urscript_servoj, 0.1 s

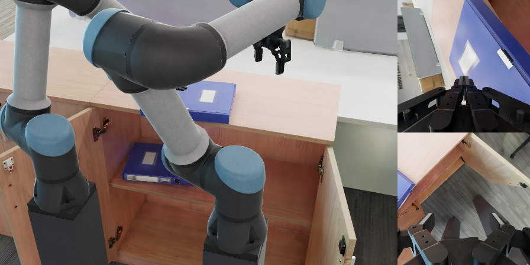R joints -204 -118 115 -90 -90 18, 333 -249 740, 3 -2 -100, -67 -75 -1, 85. L joints -210 -75 119 -14 -266 -82, 539 75 519, 72 -49 -49, -35 37 -86, 1. Camera -902 -421 1336, 80 24 -55, 29 -96 0
servoj([-3.5531, -2.0537, 2.0091, -1.5652, -1.5707, 0.3164]) # right
rq_move(0) # right
servoj([-3.6640, -1.3113, 2.0832, -0.2499, -4.6458, -1.4260]) # left
rq_move(252) # left

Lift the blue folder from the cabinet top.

servoj([-3.6737, -1.2824, 2.0314, -0.1894, -4.6826, -1.4789]) # left
rq_move(254) # left
